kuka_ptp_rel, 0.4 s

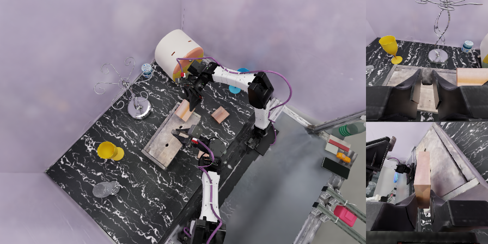R joints 2 117 92 -51 -81 -24, 376 -123 188, -1 99 -16, 62 -12 -78, 21. L joints -61 94 61 35 -73 2, 333 30 274, 98 20 1, 20 -98 1, 22. Camera 207 161 1056, 16 -23 -96, -79 -62 1

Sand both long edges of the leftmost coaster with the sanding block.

R: PTP_REL {A1 -0.07, A2 3.89, A3 -0.32, A4 -2.22, A5 0.07, A6 40.27}
R: GRIP(0.0)
L: PTP_REL {A1 -2.13, A2 5.89, A3 5.99, A4 1.06, A5 -5.35, A6 1.19}
L: GRIP(0.0)
